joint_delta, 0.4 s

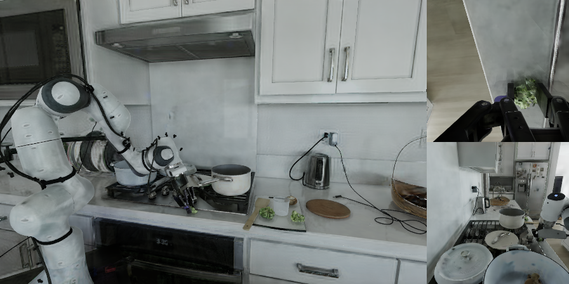R joints -41 -11 52 -147 -26 147 86, 477 32 12, 21 -33 -92, 82 57 -2, 28. Camera 52 -815 476, 54 83 -16, 84 -55 -1

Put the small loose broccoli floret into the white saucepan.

R526467493477535500495501
